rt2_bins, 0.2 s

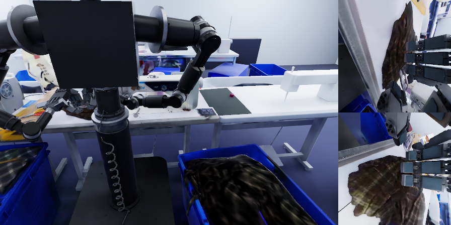R 247 201 91, -10 32 -94, -94 -33 -1, 15, tips -113 -69 127, -99 -99 124, -66 -106 121, -44 -124 114. L 233 244 94, 27 -46 -85, 94 32 12, 38, tips -110 64 132, -106 109 131, -81 127 130, -59 148 124. Camera -812 -185 621, 87 -10 -49, -11 -99 0

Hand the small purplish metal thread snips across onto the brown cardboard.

0 128 128 128 128 128 128 223 128 128 128 128 128 128 128 128 128 128 128 128 129 129 128 128 130 125 189 128 130 126 133 122 126 132 123 126 132 122 126
